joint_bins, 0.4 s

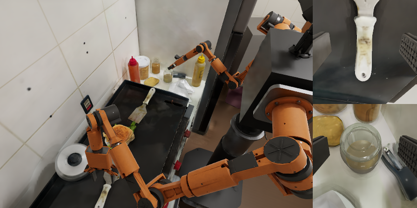R joints 112 -93 -65 -98 -8 77 -6, 544 -475 163, 59 -24 -77, -37 -93 0, 71. L joints -137 -69 130 -83 -32 121 44, 545 484 276, -6 27 -96, -97 -25 -1, 71. Camera 253 632 1072, 23 -60 -77, -94 -35 0

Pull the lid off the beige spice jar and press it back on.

128 128 129 131 130 124 128 254 128 128 128 128 128 128 128 254
